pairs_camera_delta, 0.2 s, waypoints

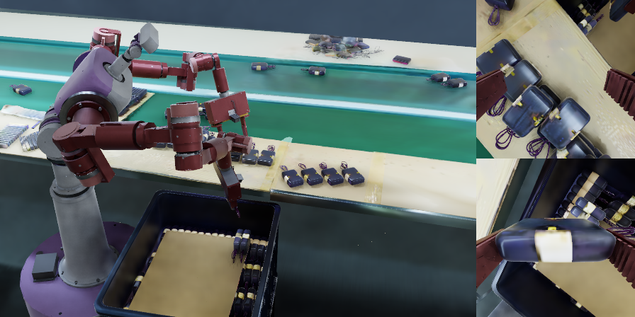R -32 126 1815, 7 62 78, 36 72 -60, 87. L -14 -81 1963, 23 94 23, -81 32 -50, 92. Camera 1173, 0 -83 -56

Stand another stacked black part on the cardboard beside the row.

R: position x=-7 y=+89 z=+44 rotation rx=-15.6 ry=+19.6 rz=+23.8 grip=-41 | L: position x=-5 y=-11 z=+64 rotation rx=+12.1 ry=-37.7 rz=-6.9
